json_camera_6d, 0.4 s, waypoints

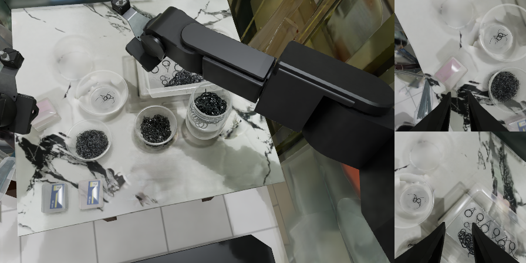R -117 -177 682, -41 -4 91, 63 -74 24, 35. L -340 -43 623, 0 -6 100, 97 24 2, 22. Camera 718, 10 -35 -93
{"right": {"position": [-0.117, -0.177, 0.682], "rotation": [-0.665, -0.670, -0.330, 0.626, -0.741, 0.245], "gripper": 0.035}, "left": {"position": [-0.340, -0.043, 0.623], "rotation": [0.246, -0.967, -0.061, 0.969, 0.245, 0.017], "gripper": 0.022}}

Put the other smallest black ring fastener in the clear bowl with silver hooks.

{"right": {"position": [-0.046, -0.204, 0.739], "rotation": [-0.448, -0.865, -0.224, 0.838, -0.494, 0.231], "gripper": 0.036}, "left": {"position": [-0.340, -0.043, 0.623], "rotation": [0.246, -0.967, -0.061, 0.969, 0.245, 0.018], "gripper": 0.022}}
